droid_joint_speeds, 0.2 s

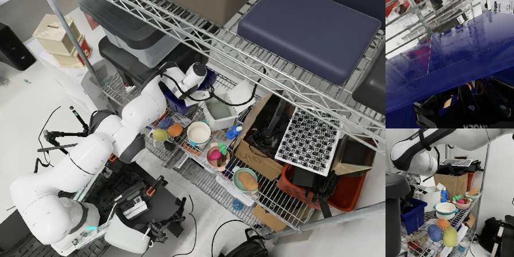R joints -4 73 17 -49 7 121 -73, 778 138 64, -2 37 -93, -94 31 15, 20. Camera 238 -465 1251, 32 31 -89, 67 -74 -2

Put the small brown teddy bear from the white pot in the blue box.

[-0.01, -0.02, 0.01, -0.03, 0.00, 0.02, -0.02, 1.00]
